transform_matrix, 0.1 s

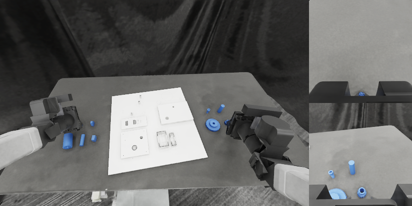R 395 -341 54, 88 -21 -42, -23 -97 0, 36. L 461 324 17, 70 11 -70, 16 -99 0, 10. Camera 157 -11 544, 61 -2 -79, -6 -100 -2
right matrix: 0.409 -0.233 0.882 0.395 -0.098 -0.972 -0.212 -0.341 0.907 0.000 -0.421 0.054; gripper: 0.036
left matrix: 0.695 0.160 0.701 0.461 0.116 -0.987 0.110 0.324 0.710 0.004 -0.705 0.017; gripper: 0.010

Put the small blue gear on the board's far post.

right matrix: 0.409 -0.233 0.882 0.404 -0.098 -0.972 -0.212 -0.344 0.907 0.000 -0.420 0.052
left matrix: 0.695 0.160 0.701 0.461 0.116 -0.987 0.110 0.324 0.710 0.004 -0.705 0.031; gripper: 0.000
